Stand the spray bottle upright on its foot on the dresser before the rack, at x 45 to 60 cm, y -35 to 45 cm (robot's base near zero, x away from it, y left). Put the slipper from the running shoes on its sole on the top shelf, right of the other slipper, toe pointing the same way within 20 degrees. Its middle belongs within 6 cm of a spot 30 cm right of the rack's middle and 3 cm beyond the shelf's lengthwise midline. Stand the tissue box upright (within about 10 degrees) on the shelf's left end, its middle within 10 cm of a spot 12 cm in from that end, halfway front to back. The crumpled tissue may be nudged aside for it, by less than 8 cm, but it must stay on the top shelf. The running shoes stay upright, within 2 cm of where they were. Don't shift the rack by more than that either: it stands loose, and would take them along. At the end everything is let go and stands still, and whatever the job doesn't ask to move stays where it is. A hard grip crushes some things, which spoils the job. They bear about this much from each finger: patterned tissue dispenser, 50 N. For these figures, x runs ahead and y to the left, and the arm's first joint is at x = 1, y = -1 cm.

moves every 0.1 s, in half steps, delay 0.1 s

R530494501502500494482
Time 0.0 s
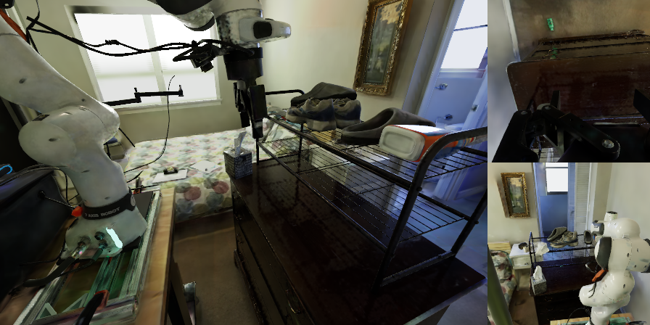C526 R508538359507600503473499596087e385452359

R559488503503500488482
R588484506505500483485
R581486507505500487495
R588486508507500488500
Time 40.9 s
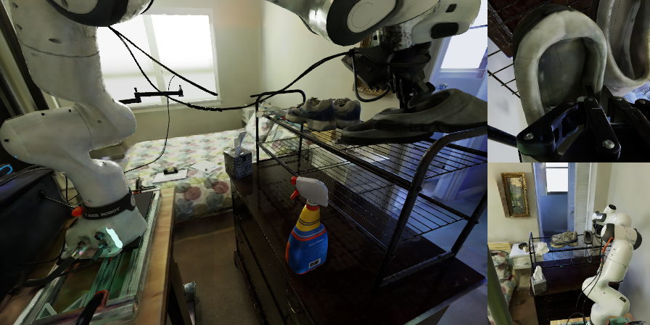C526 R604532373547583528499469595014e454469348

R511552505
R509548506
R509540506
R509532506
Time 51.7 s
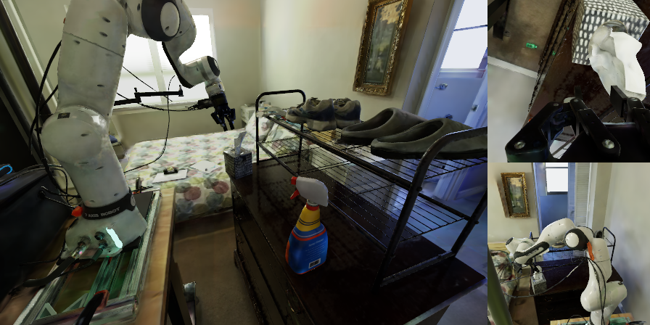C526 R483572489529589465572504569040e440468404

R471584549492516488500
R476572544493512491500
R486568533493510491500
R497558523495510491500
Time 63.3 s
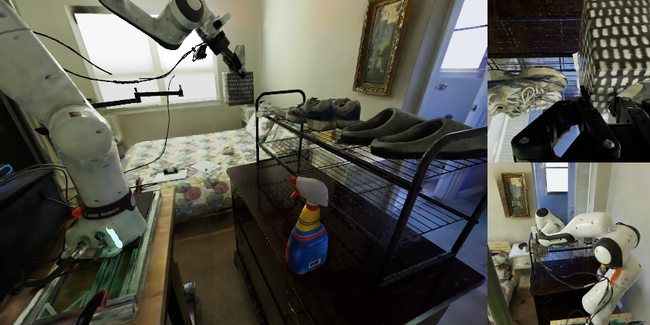C526 R503510473556581519469500595026e398450364

R503502503
R503502503
R503500503
R503502503
R503502503
R503500503
R531500515
R559500524
R585498535
R581498535
R590498539
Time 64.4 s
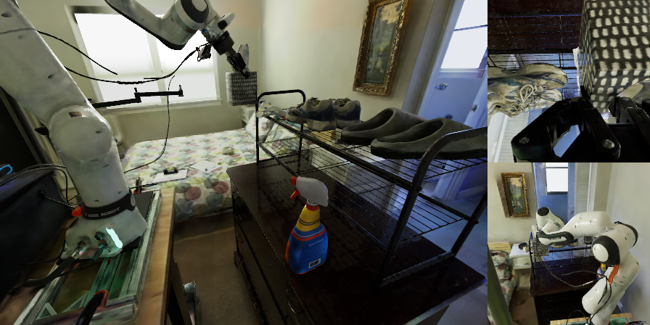C526 R509511474556581519469499595026e401449367

R596496541
R604494542
R589494536
R592494540
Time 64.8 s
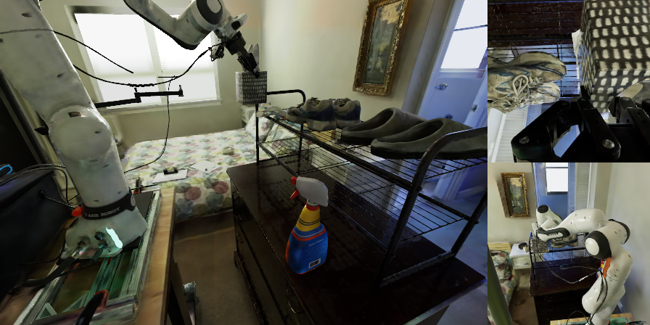C526 R520511478555581520469498595026e409450373

R596494541
R604492542
R589494536
R593496536
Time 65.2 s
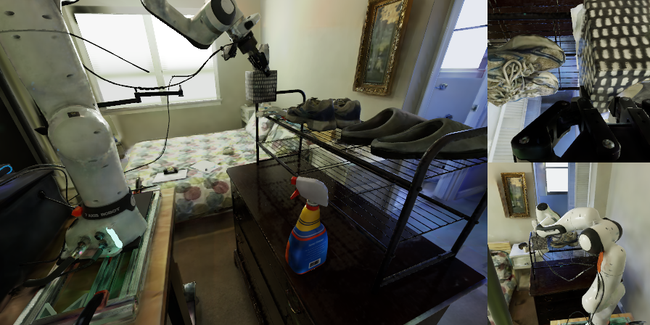C526 R531510483556581520469499595026e418451380

R594498539
R603498540
R586500533
R589504530
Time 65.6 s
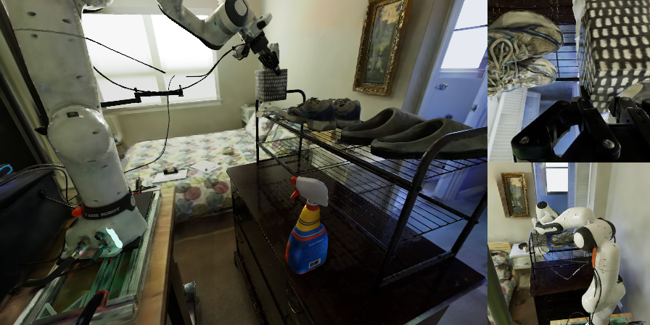C526 R543510487557580520468499595026e426455386

R592506529
R600506530
R585504526
R588508527
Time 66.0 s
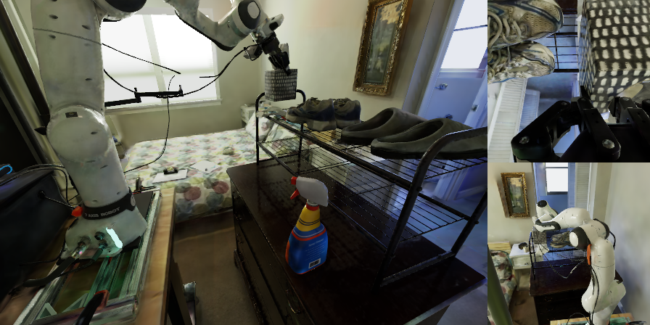C526 R555511491557580520468499595026e435459392

R591510526
R601510528
R586510522
R590514524
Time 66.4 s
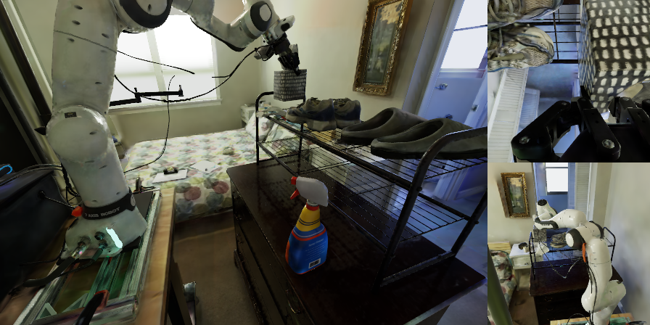C526 R566512494557580520468499595026e443466398

R593516525
R602516526
R586514522
R572534519
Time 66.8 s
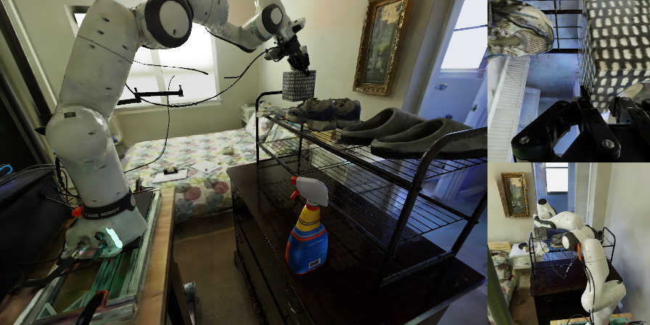C526 R577513497557580519468500595026e452476404

R557548515
R544556509
R535552504
R530542499
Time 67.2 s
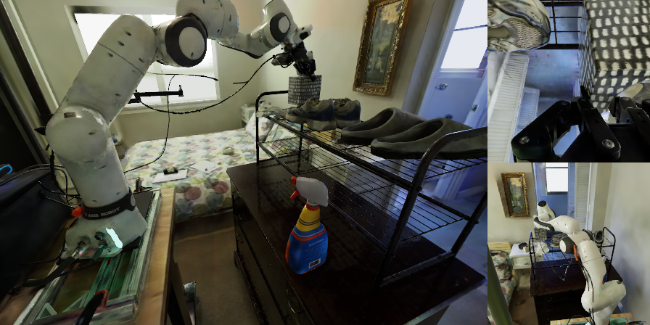C526 R584520500557580519468500595026e458486409

R528532496
R521518496
R517516494
R514516493
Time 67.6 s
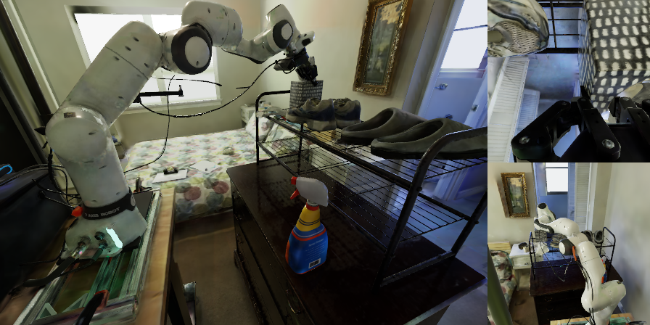C526 R587524501557580519468501595026e461490410

R512520492
R509522493
R509526493
R509522493
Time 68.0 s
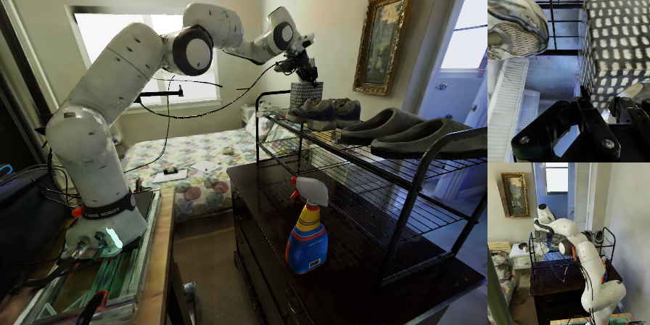C526 R587526501556581519468501595026e461491410

R508518490
R508518490
R508518490
R508518490
R508518490
R507516492
R505516493
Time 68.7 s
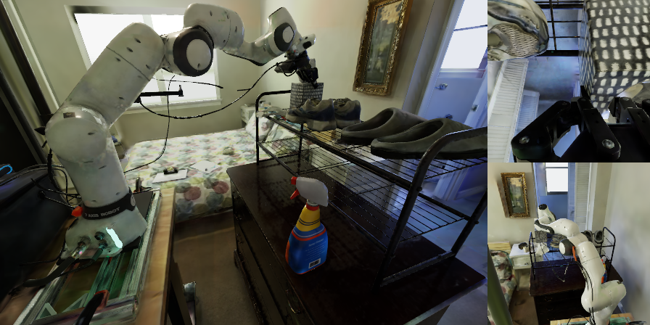C526 R587527501556581519468500595026e461491410

R504514495
R501508498
R500506500
R501506498
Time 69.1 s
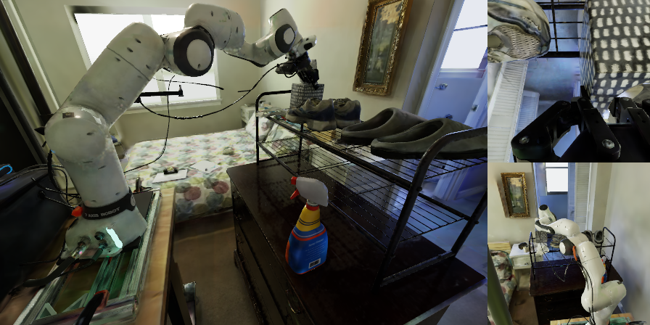C526 R588528500556581519468500595026e462491409

R501506498
R501506498
R501506498
R501506498
R501506498
R501506498
R501506498
R501506498
R501506498499502502530
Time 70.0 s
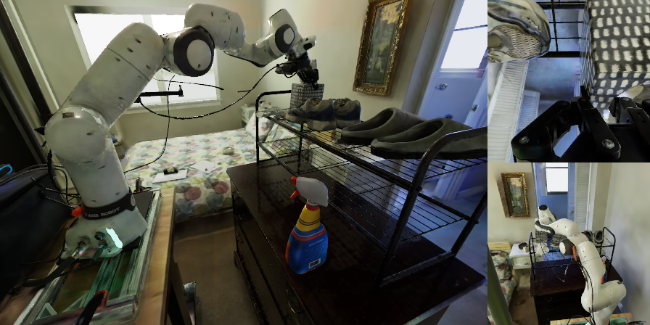C526 R588528500556580519468500595026e462492410

R501506498499502502530
R501506498499502502530
R500496500498500499523
R497478501499498497513
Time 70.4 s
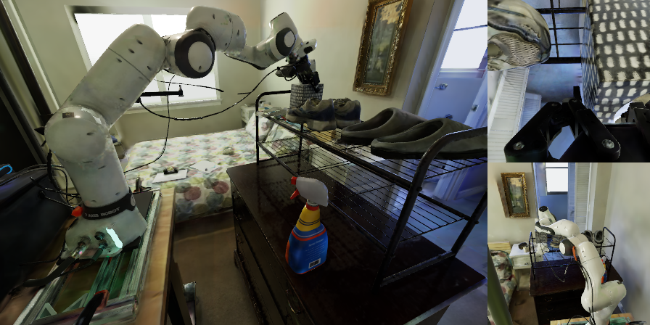C526 R588532500555581518470500595047e462493410

R497470503499498497505
R497472503
R495482502
R492492499
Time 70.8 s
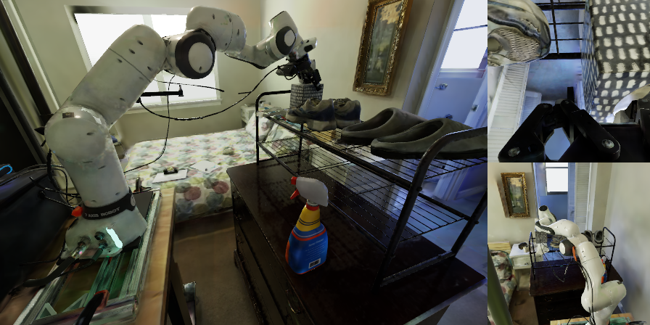C526 R589529500556580519470499595057e462493410

R493500497
R495502496
R498502495
R500500496
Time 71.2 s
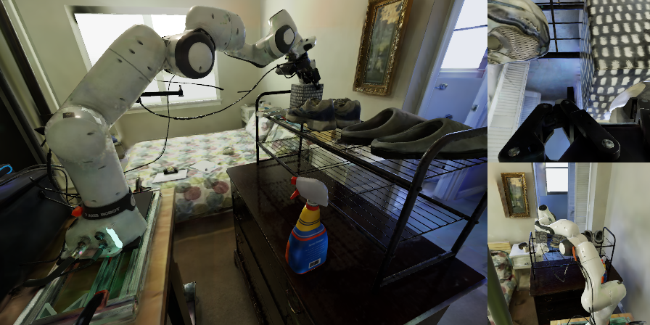C526 R588529500556581518469500595057e462493410

R481476492
R467450486
R446428480
R426416474
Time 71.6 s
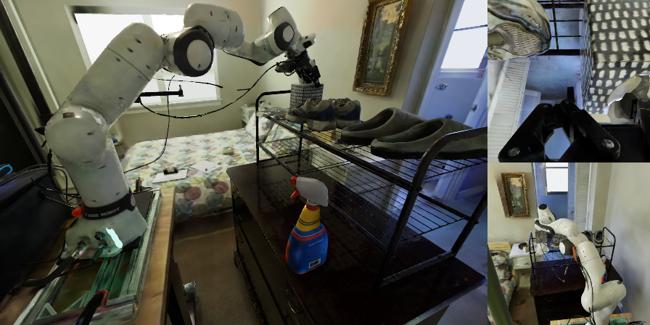C526 R588526500556581518469500595057e462492410

R407412469
R396412464
R388416461
R385418459
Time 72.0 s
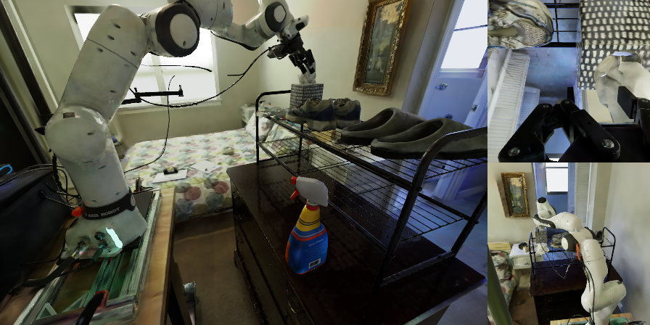C526 R577509497557580519467501595057e454478404

R412450466
R441480474
R470506483
R486520492
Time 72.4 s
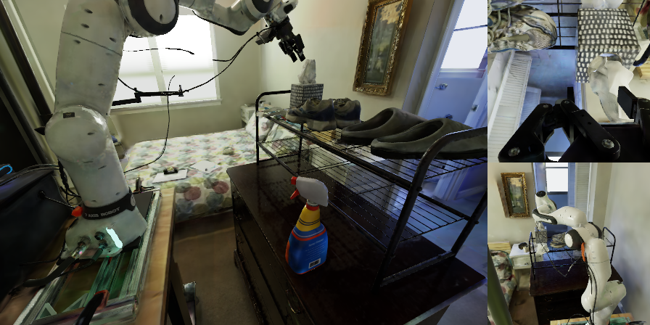C526 R566498493556581518467502595057e445468399

R494522498
R500512500
hold
R504490502
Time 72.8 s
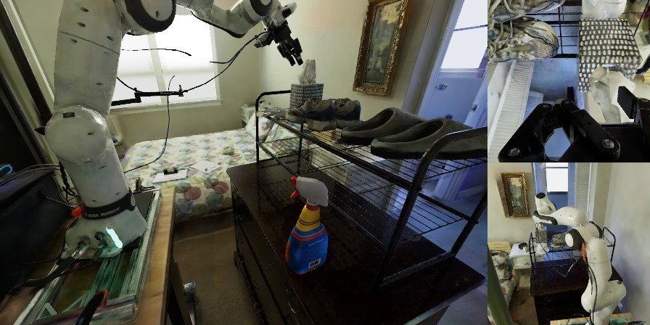C526 R564502493555582517469501595057e444466398

R501488503
R501492503
R500498504
hold
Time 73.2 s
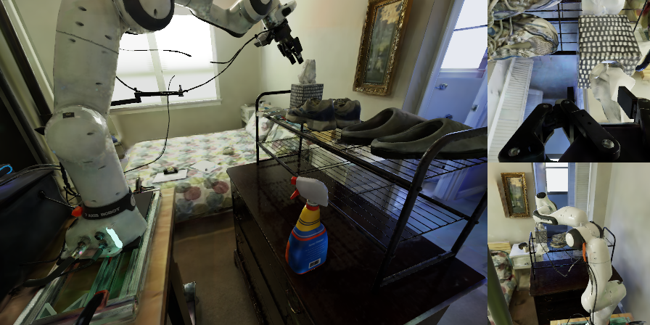C526 R564501492556581518469501595057e443466397

R501502503
hold
hold
hold
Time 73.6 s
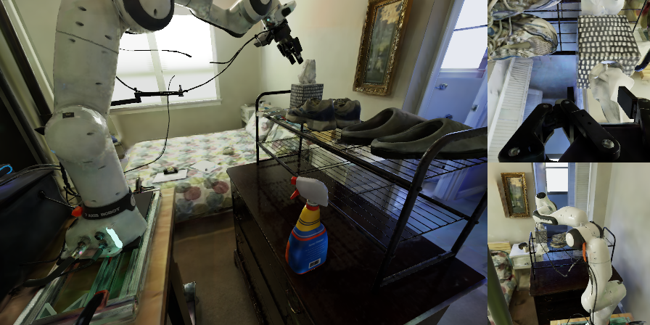C526 R564501493556581518469501595057e443466397

hold
hold
hold
hold
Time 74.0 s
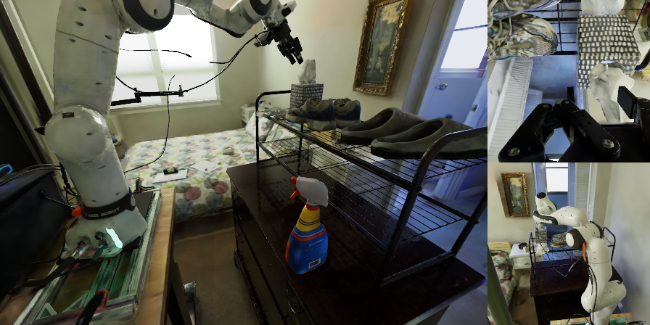C526 R564501493556581518469500595057e443466397

hold
hold
hold
hold
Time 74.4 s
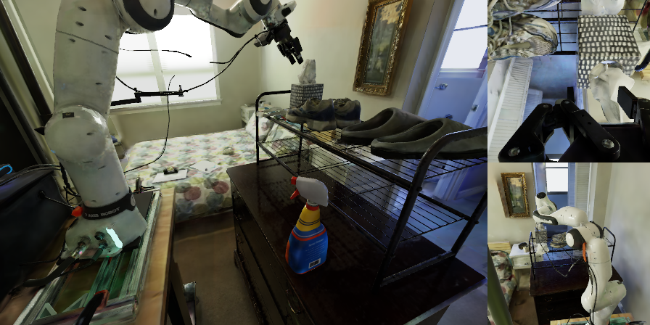C526 R564501493556581518469500595057e443466397

done
